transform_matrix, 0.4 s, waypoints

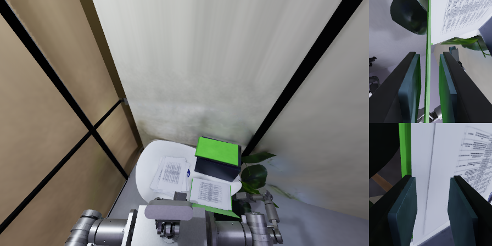R 281 -495 62, 15 63 -76, 3 76 65, 23. L 199 -114 156, 5 -84 -55, 93 -16 33, 13. Camera -55 -36 1362, 67 -1 -74, 2 -100 3
right matrix: -0.988 0.032 0.150 0.281 0.121 0.763 0.634 -0.495 -0.094 0.645 -0.758 0.062; gripper: 0.023
left matrix: 0.368 0.929 0.048 0.199 0.523 -0.164 -0.836 -0.114 -0.769 0.333 -0.546 0.156; gripper: 0.013

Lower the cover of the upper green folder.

right matrix: -0.773 -0.306 0.555 0.240 0.094 0.811 0.577 -0.525 -0.627 0.499 -0.599 0.095; gripper: 0.046
left matrix: 0.369 0.928 0.048 0.199 0.524 -0.165 -0.836 -0.114 -0.768 0.333 -0.547 0.156; gripper: 0.012
